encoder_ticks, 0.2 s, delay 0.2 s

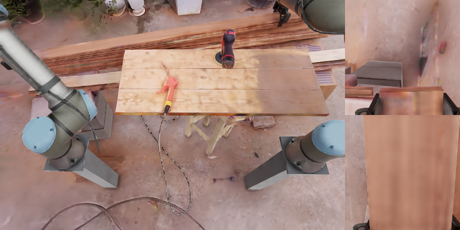R joints -86 -151 -51 -68 91 82, 842 -568 666, 0 0 -100, -98 -21 0, 78. L joints -39 -132 -91 -49 89 -48, 522 938 646, 0 0 -100, 99 17 0, 74. Camera -267 23 1595, 45 3 -89, 2 -100 -2
1071,333,1467,1276,3089,2979,78,1609,546,1015,1493,3063,1500,74

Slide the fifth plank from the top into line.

1076,338,1460,1280,3088,2986,64,1609,532,1038,1483,3066,1502,63
